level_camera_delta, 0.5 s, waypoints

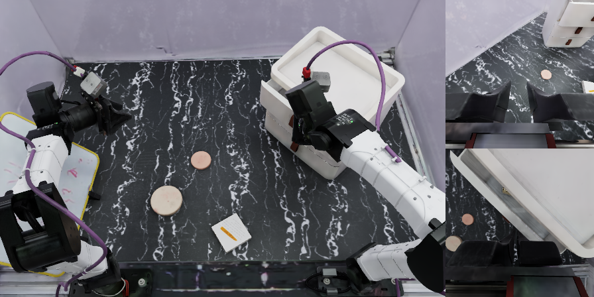R 173 746 492, 5 71 70, 100 0 -6, 6. L -281 749 567, 71 27 65, 68 -2 -74, 40. Camera 950, -3 86 51, 100 3 0

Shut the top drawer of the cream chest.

R517495526504499499501 L500500500500500500501
